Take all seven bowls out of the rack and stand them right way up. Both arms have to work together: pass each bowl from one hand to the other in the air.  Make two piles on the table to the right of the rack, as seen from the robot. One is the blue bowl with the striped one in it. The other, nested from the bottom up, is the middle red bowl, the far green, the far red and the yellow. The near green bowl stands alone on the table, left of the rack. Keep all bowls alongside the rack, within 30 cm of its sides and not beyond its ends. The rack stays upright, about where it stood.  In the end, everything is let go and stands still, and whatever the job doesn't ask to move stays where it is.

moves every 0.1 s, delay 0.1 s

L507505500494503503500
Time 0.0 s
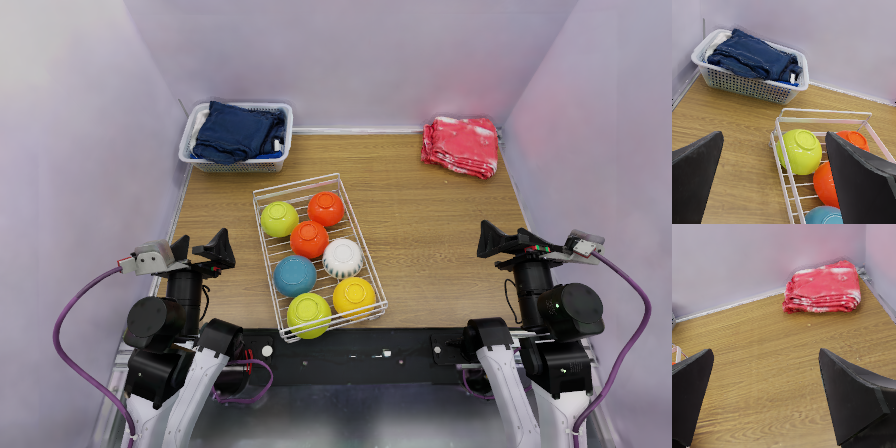C560 R587632332506490599595530497086 L435635329492488599596472504085

L513510501487507506500
L519514501482509509500
L518511498480509511500
L515510496481507512500
L507511496481504512500
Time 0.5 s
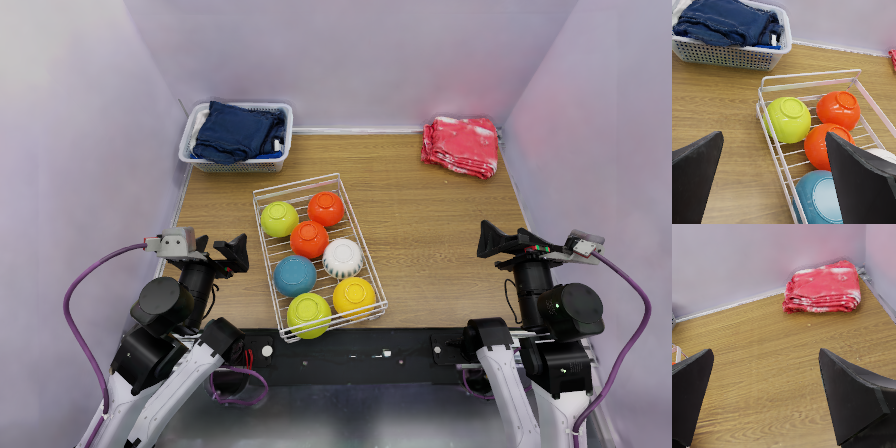C560 R587632332506490599595530497086 L443640331507504600598479494085

L505513497480503512500
L509514496480505510500
L516513495479509509500
L520514494479512508500
L522513494479512507500
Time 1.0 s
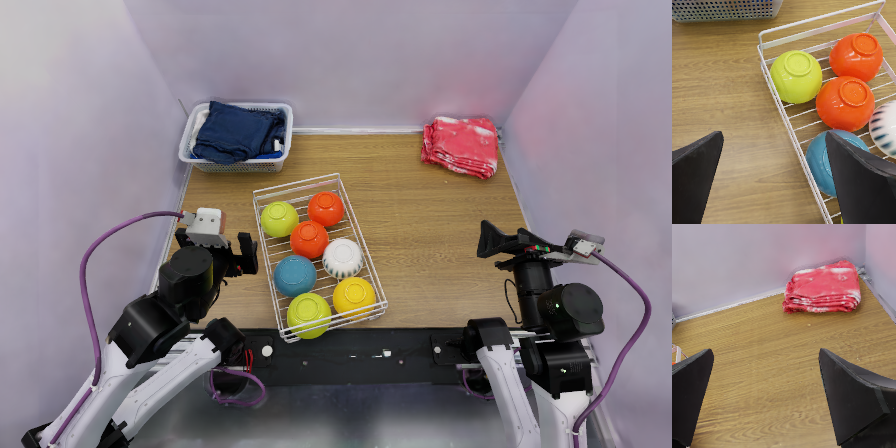C560 R587632332506490599595530497086 L448647331511536593599498490085

L523512494479513507500
L522511494479512507500
L522510494479513507500
L521510494479513507500
L521510494480513507500
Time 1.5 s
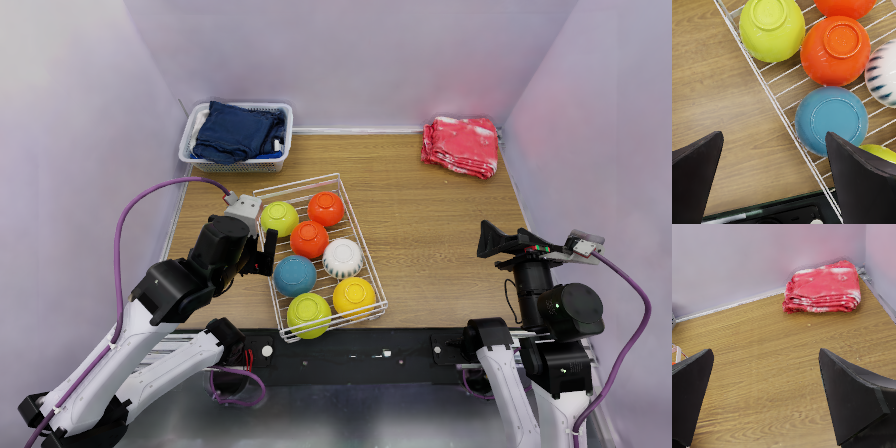C560 R587632332506490599595530497086 L457655331516564575597506475085

L520509494480513507500
L520509494480513507500
L520509494480513508500
L520508494480514507500
L520509493480514508500
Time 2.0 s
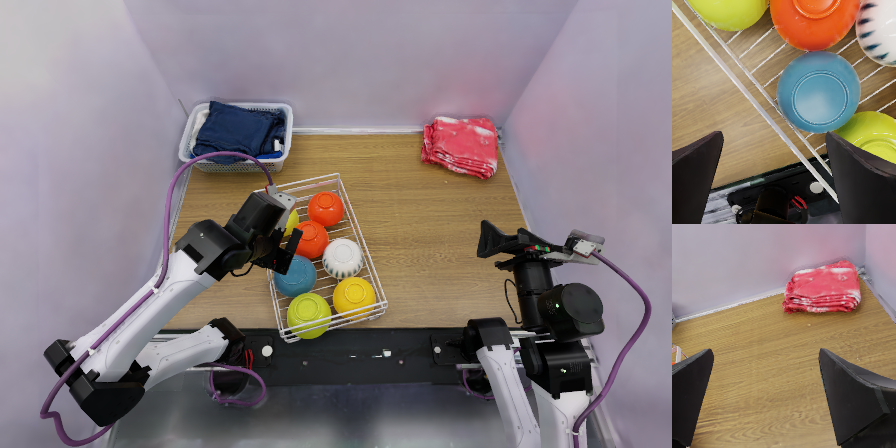C560 R587632332506490599595530497086 L464663330514583553592509462085

L520510493479514508500
L520511492479514508500
L520511492478515508500
L514505492485511504500
L512503492486510503500
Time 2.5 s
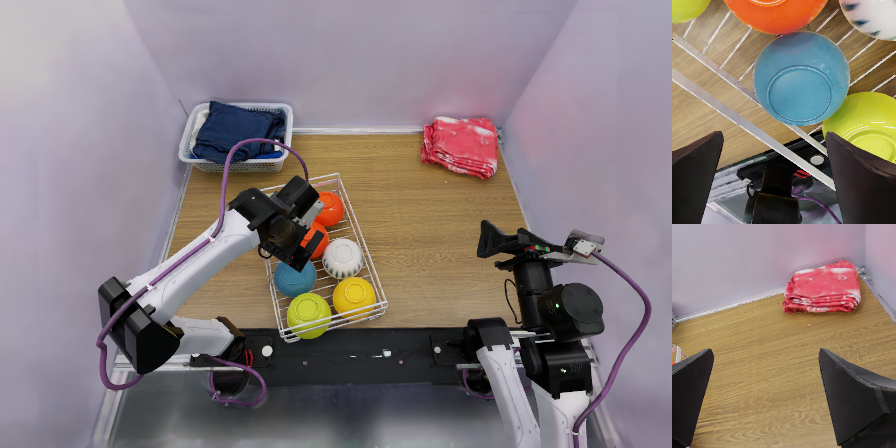C560 R587632332506490599595530497086 L472671331506597524584508447085

L510501491488510503500
L511500493489509502500
L510503493489509503500
L507501493490507502500
L507499494492507501500
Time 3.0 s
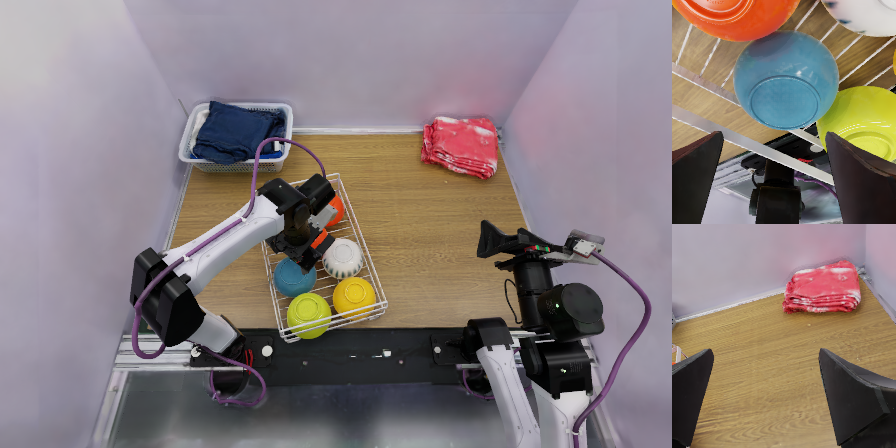C560 R587632332506490599595530497086 L476676330501600510579505439085

L506497494493506500500
L505498494493506500500
L505498494493505500500
L505498495494505500500
L504495494495504500500
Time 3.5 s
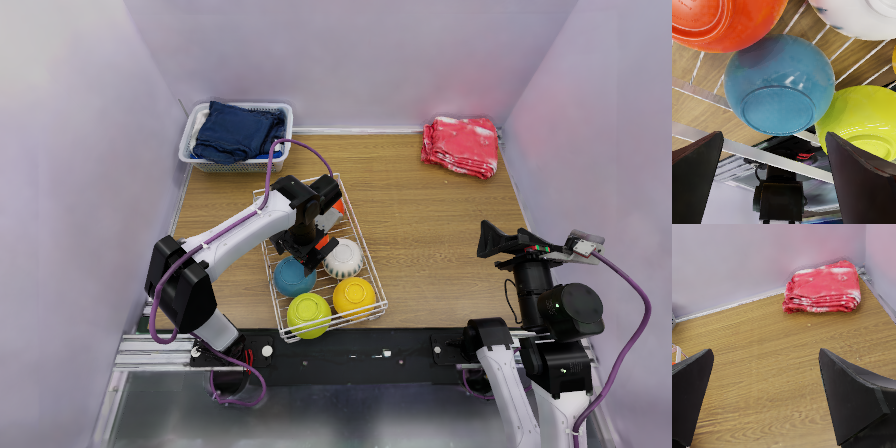C560 R587632332506490599595530497086 L477679330498600502577503436085

L503492495497503499500
L503490495498503498500
L502490495498502498500
L502491495498502498500
L502492495
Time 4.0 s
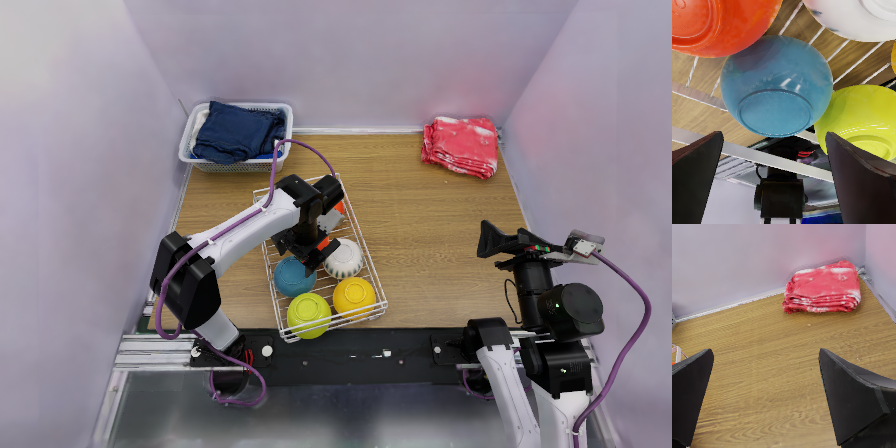C560 R587632332506490599595530497086 L478680330497600500576502435085

L501495496
L500497497
L500498499
L500498500
L500498501
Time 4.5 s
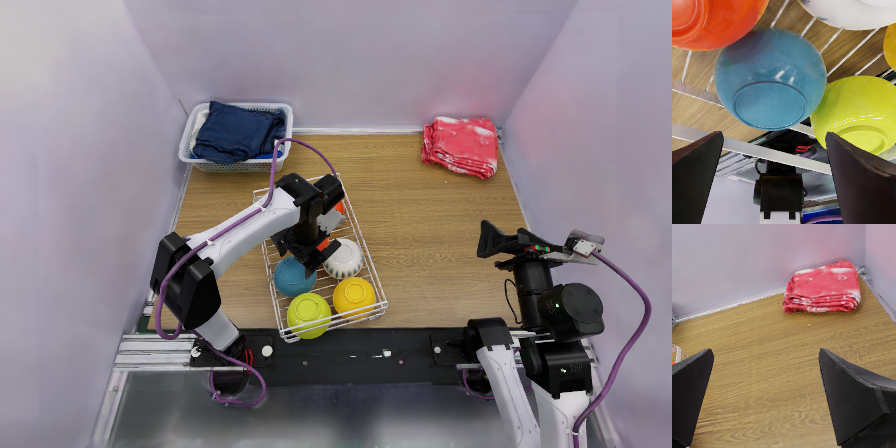C560 R587632332506490599595530497086 L478678328498600498575500433085

L500498501
L500498501
hold
hold
hold
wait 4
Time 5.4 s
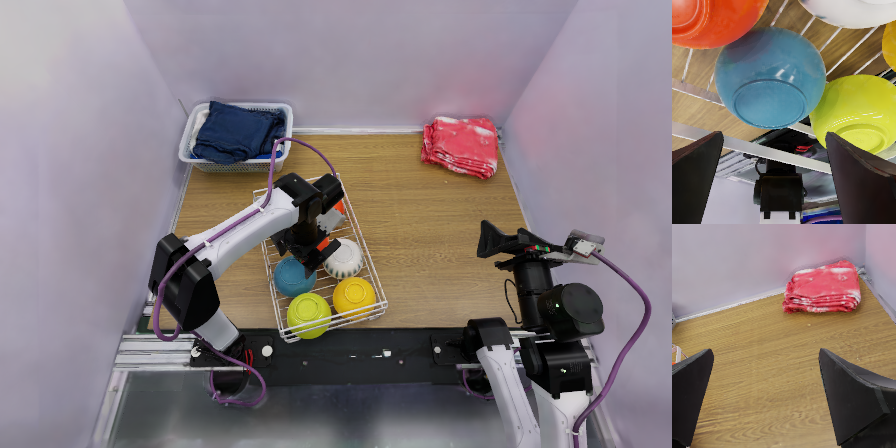C560 R587632332506490599595530497086 L478678328499600498575500433085

L500509504502500500500
L501516507503500500500
L500518507
L497521503
L494520501500500502500
L493520499500500503500
L493518499500500503500
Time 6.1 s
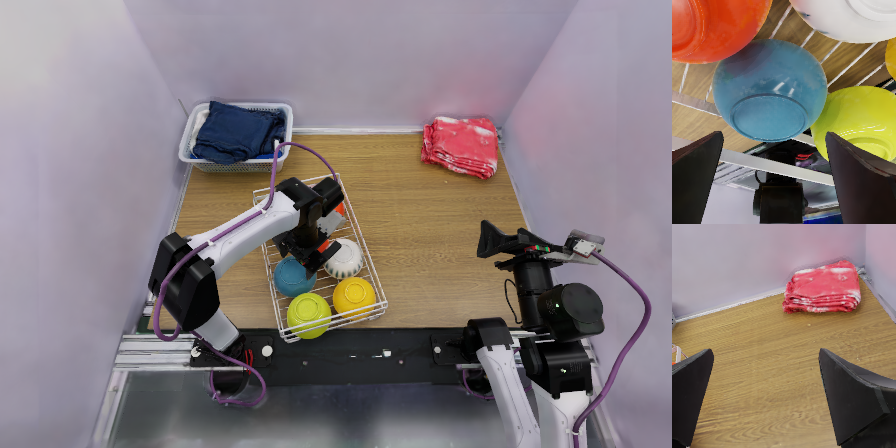C560 R587632332506490599595530497086 L479681329500600499574500433085

L493516499500500503500
L492514498499500503500
L491513497499500504500
L490513495498500504500
L491512496499500504500
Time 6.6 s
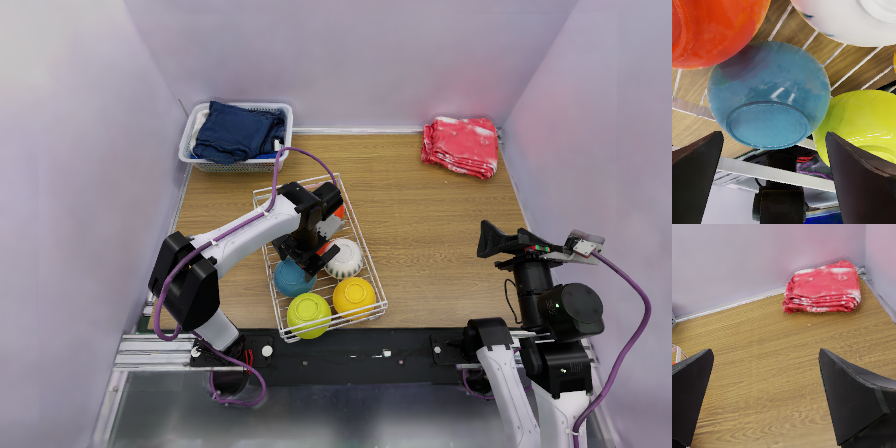C560 R587632332506490599595530497086 L478684328498600498574500433085

L492511497499500504500
L494509499
L494508499
L494508500
L494508500
L494507500
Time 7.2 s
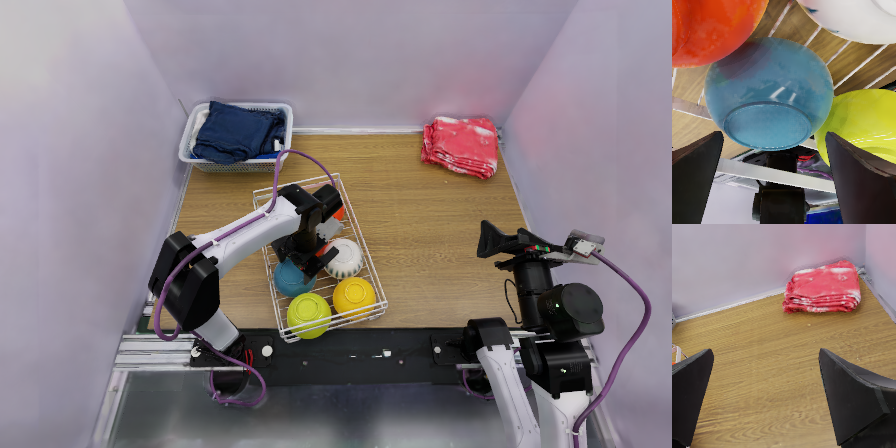C560 R587632332506490599595530497086 L477685327497600497574500433085

L496506500
L498504500
L500502500
hold
hold
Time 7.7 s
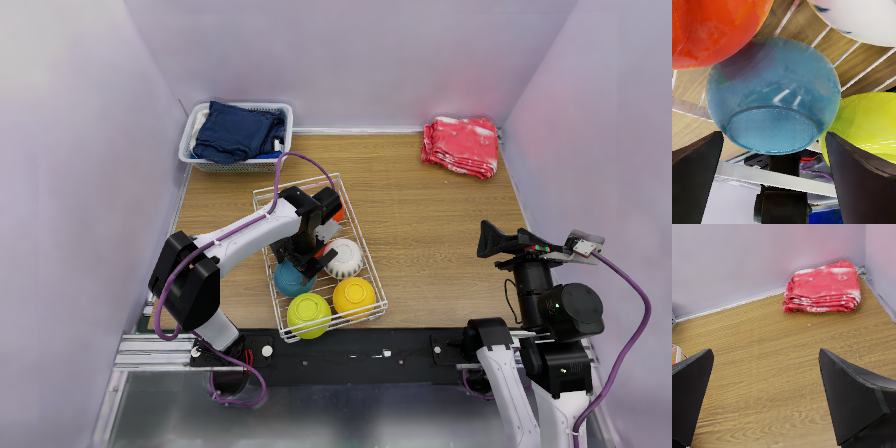C560 R587632332506490599595530497086 L476687327495600497574502433085

hold
R495501503500495500470 L500502500499500500473
R489502505499490499470 L500503500499500500473
R483503508498485499479 L500503499499500500481
R471504510498477499500 L501503500500500500486
R461503511499470499500 L501503500500500500486
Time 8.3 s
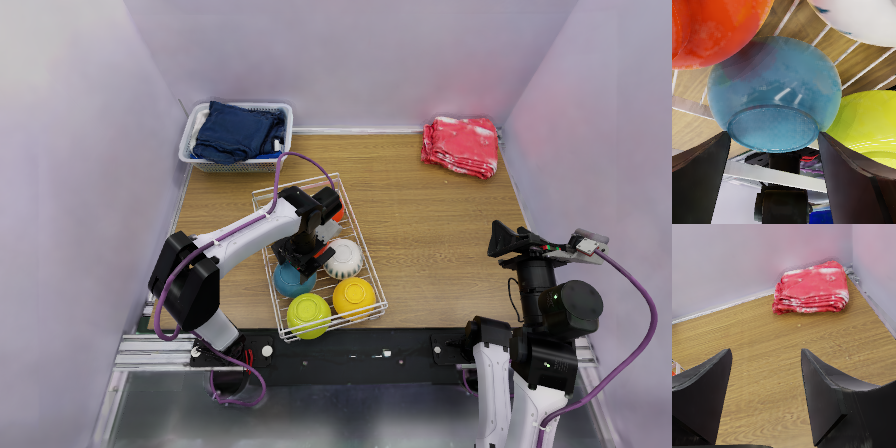C560 R590633333509492599596529494056 L476687327495600497574502433073

R460501509500469498500 L501504500500500500486
R465498508501472498500 L501495500
R468497507502473498500 L501486500
R470498507502475498500 L501476501501500498490
R471498507502476497500 L503468503503500496490
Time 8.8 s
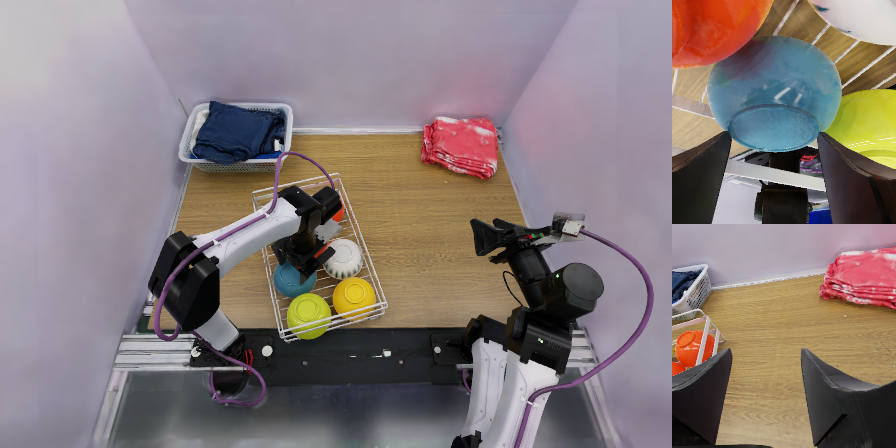C560 R579635337478496597593529522056 L476686327495600497574502433072

R474497506502478497500 L501457501507500493490
R475497506502479497500 L500448498511500490490
R481498504503484497500 L499451497511500490490
R482498503503485497500 L498447496509500491490
R483498503503485497500 L498449497506500494490
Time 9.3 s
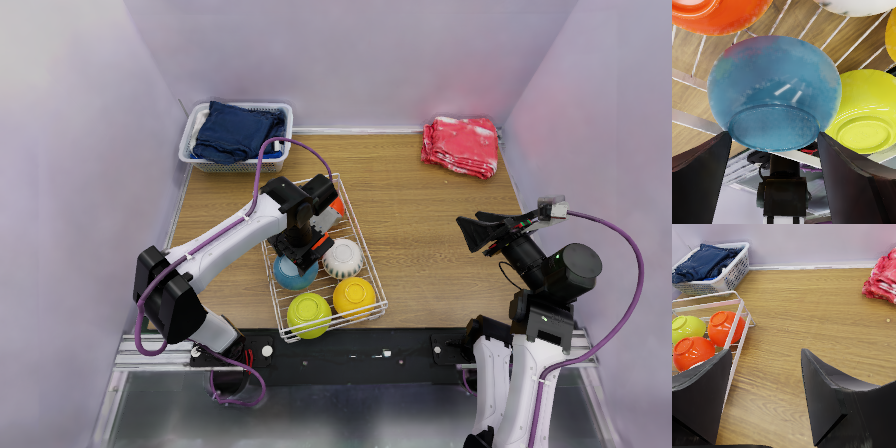C560 R572636340457498590586530542056 L476673328503600507574502433072

R484498503503486497500 L498452497504500496490
R482500505503484496500 L502456500500498490490
R479499504503482496500 L505461502496496484490
R477499505504480496500 L509467507493494479490
R477499505504480496500 L515471509491493475490
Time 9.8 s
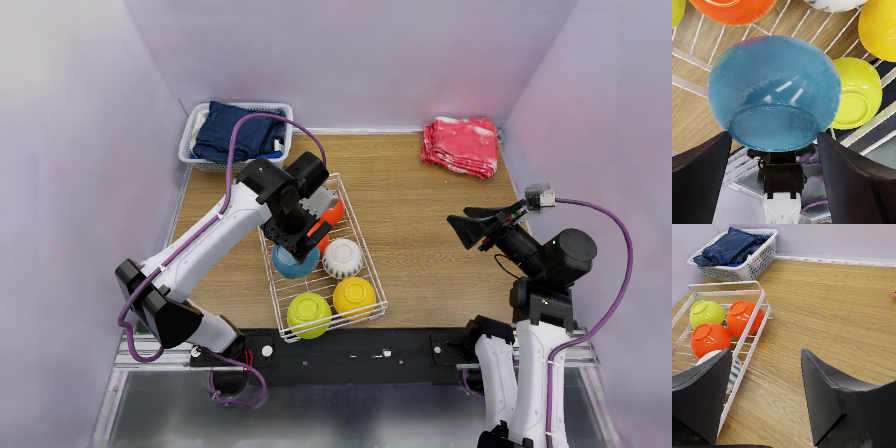C560 R567636342444499583579530554056 L477660329511599511575499434072

R477496504505479496500 L521476510490495473490
R477494503506479496500 L526479511489495472490
R477492503507479496500 L528479513489496471490
R477488503508479496500 L531478515490495469490
R476486502509479496500 L533478518490495468490
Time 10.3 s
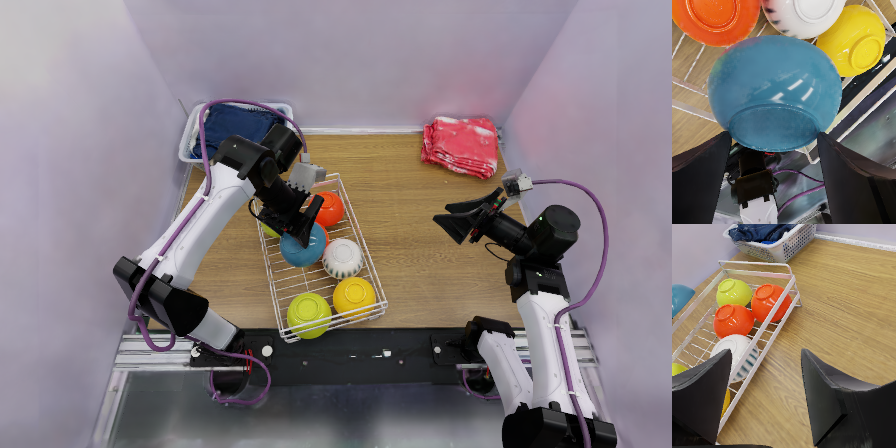C560 R560641346426503568565534569056 L480653335535594504579473445072

R477486502509479496500 L534477520491494467490
R477488502509479497500 L535476522491494467490
R477489502509479497500 L535475523492493466490
R477489501509478498500 L535475524492493466490
R477489501509478498500 L535475524491492466490
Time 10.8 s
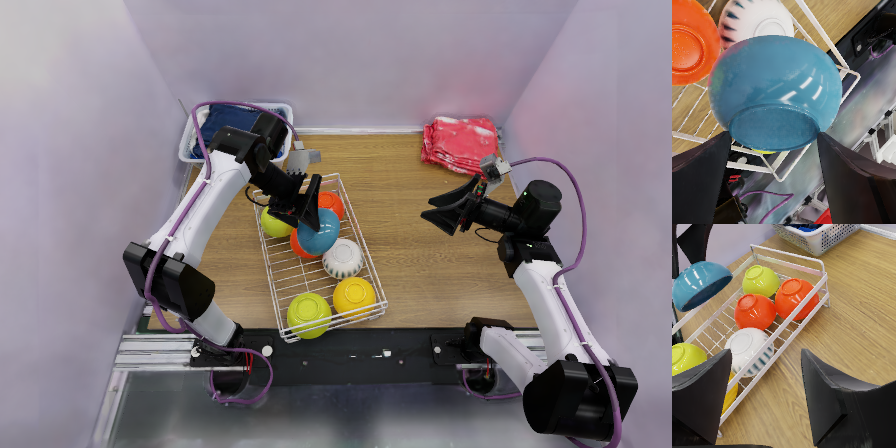C560 R551642350412505547545534583056 L488651343562578497570442459071

R477490501509478498500 L534478524489493466490
R477491501509479498500 L533481524487493467490
R477491501509479499500 L532480525488493466490
R477493500508479499500 L531478525488493466490
R477495499507479500500 L530476526489493466490
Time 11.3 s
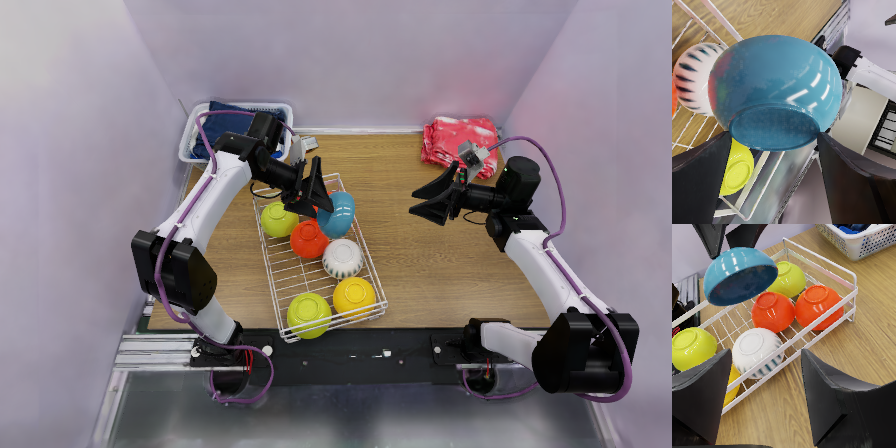C560 R543642353403505525525529592056 L497649351583556498554419476071

R477495499507479500500 L528473527490494466490
R477496497508481502500 L527471528491494466490
R478495496508482503500 L525468528493495466490
R480495494510487504500 L521466524495497469490
R481492494513491506500 L518464520498498472490
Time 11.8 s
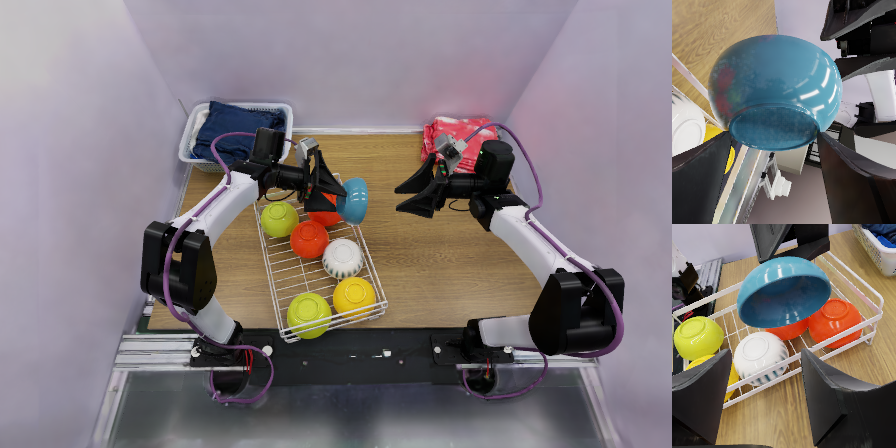C560 R535643355400503505505524597056 L506651360596529505529404497071

R483490493514494507500 L516468516498500474490
R483492492513496507500 L515472513498500477490
R482491494512497506500 L510474507500502483490
R481490494511499506500 L507475500503503488490
R481492496509500505500 L504477495505504492490
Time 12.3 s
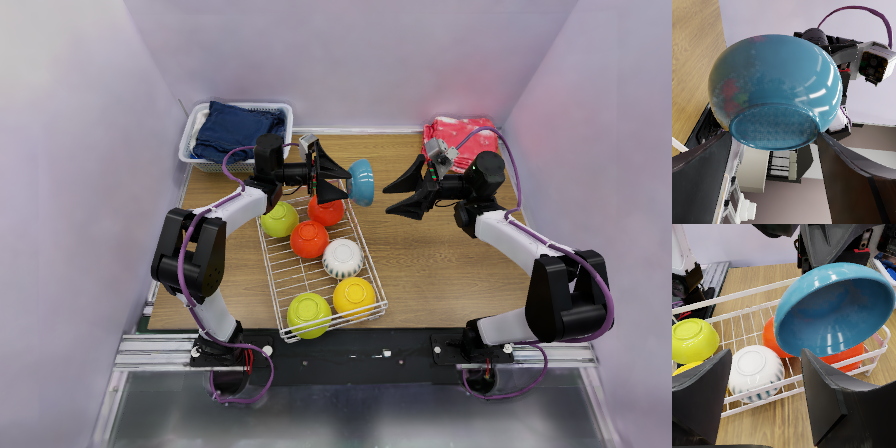C560 R529643354400497497497512599056 L510648369599508511507400506071

R483496498505501505500 L502482493505504495490
R486498500503502504500 L502488493503504496490
R488499501501503503500 L502491493503504497490
R489499501500503502500 L502493493503504498490
R489499501500503502500 L501496495502503499490
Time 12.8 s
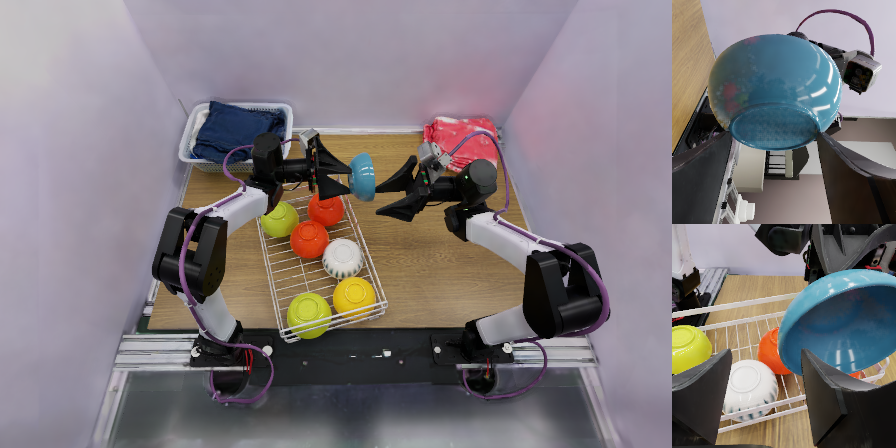C560 R523641352400493495494503600056 L511643368600501510501400503071

R490499501 L501499498
R490500501 L500500500
R493501502
R495501502
R497501503
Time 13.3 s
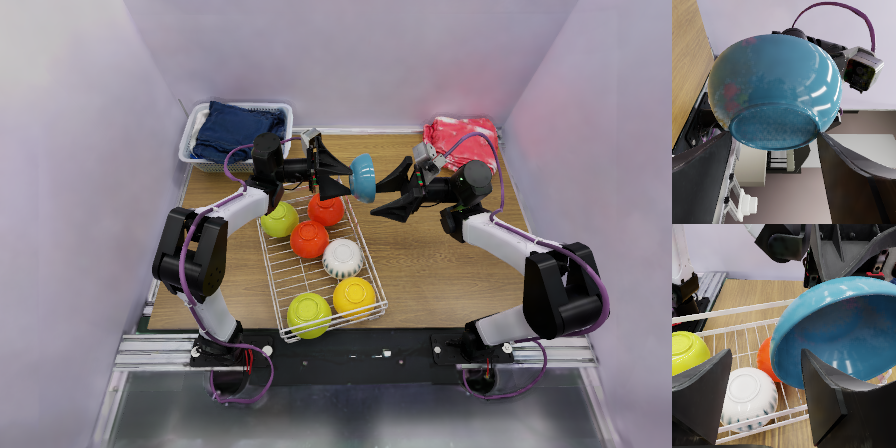C560 R520640352401491495495502600056 L511642367600500507500400502071

R497502502
R497502502
R497502502
R498502501
hold
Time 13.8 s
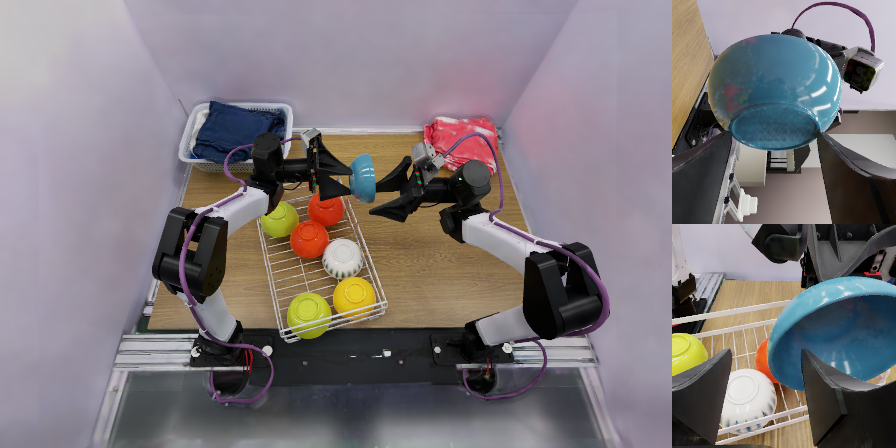C560 R520641352400491496496502600056 L511642367600500507500400502071

hold
hold
hold
hold
hold
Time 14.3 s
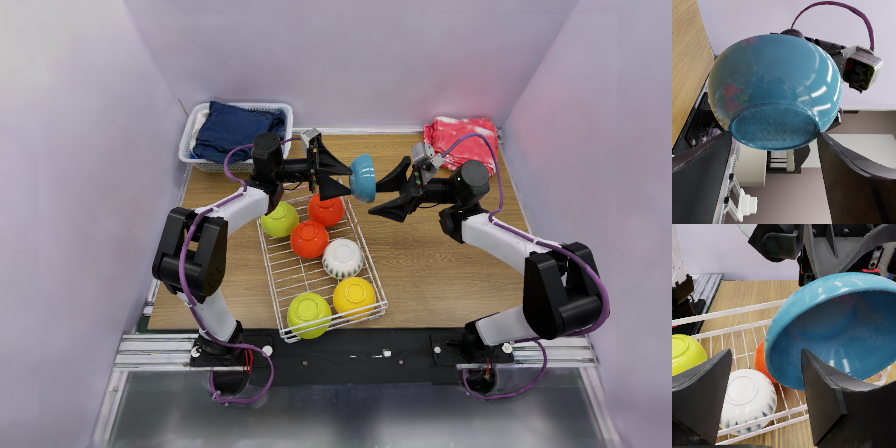C560 R520641353400491498497503600056 L511642367600500507500400502071

hold
hold
hold
hold
hold
R500498499501499500460
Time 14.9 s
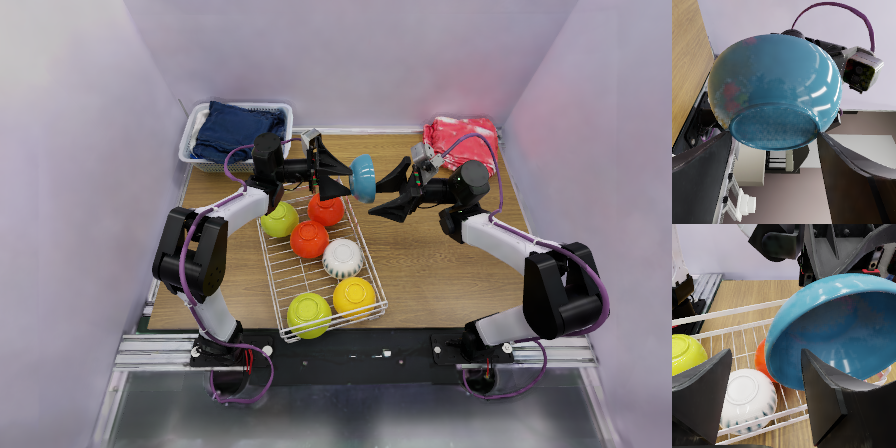C560 R520641353400491498497504600056 L511642367600501507500400503071

R500498499501499500460
R500498499501499500460
R500498499501499500482
R500498499501499500488
R500498499501499500495 L500499502
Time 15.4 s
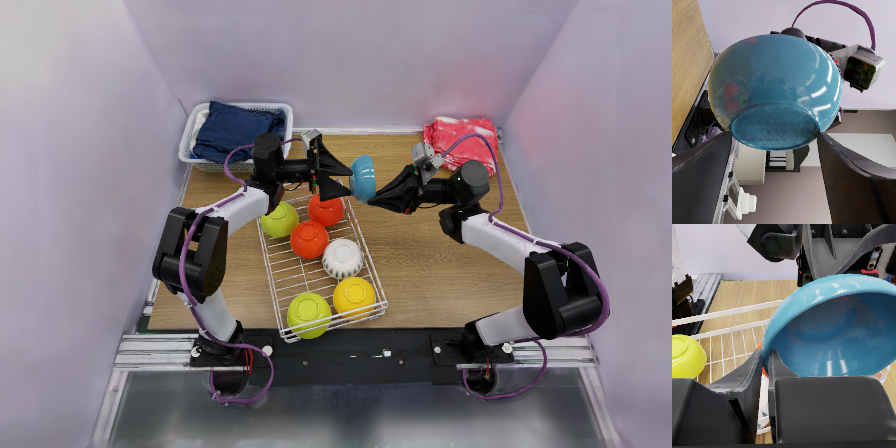C560 R520641353400491498498503600006 L511642367600501506500400503071

R500499499501499500495
R500499499501499500495 L500499502
hold
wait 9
L500500501500499500514
L500500501500499500513
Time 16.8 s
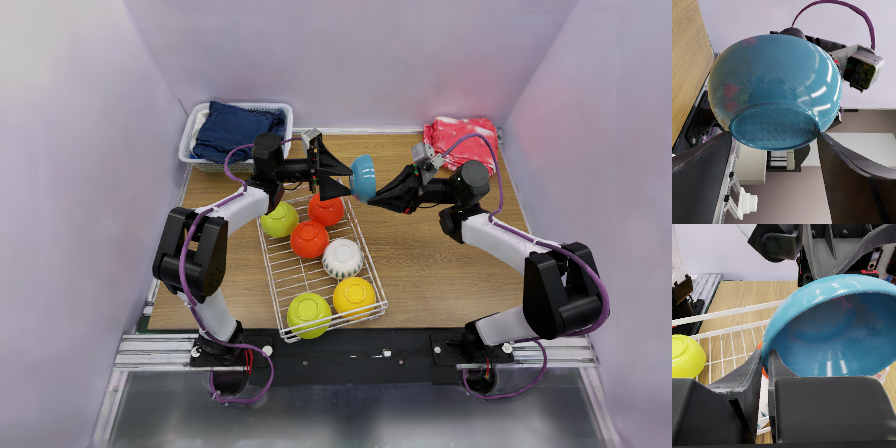C560 R520641353400491498498503600006 L512642367600500506500400502072

L500500501500499500511
R500498503 L499500497
R500498504 L499501496
R500498504 L499501496
R504505507497506494495 L492504492499502505500
R508513510494509488495 L484507488498501510500
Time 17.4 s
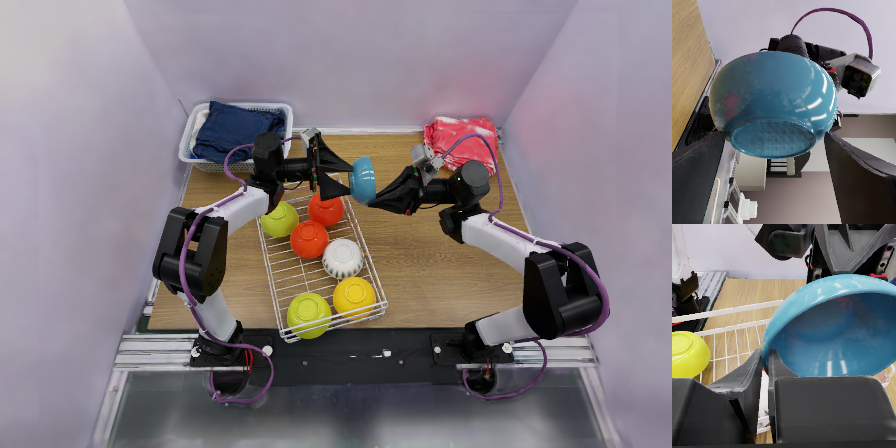C560 R520641351400492495495502600006 L512642368600500509500400502083

R512519511491513482495 L483509483496500517500
R515523512491515479495 L483506477497500522500
R517532511489516477495 L487505473498500525500
R520541509486515475495 L489513472496499527500
R522545507484515474495 L491521471493499529500
